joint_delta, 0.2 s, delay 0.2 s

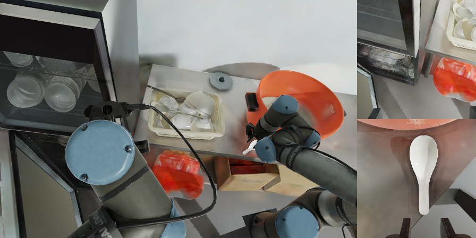R joints -74 -77 -136 -56 89 -278, 360 -347 110, 2 -5 -100, -92 -40 0, 34. L joints -62 -37 -113 -96 79 26, 262 232 430, 46 1 -89, 0 -100 -1, 88. Camera 5 184 932, 54 -21 -82, -21 -97 11

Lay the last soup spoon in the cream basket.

R496464473561500496500
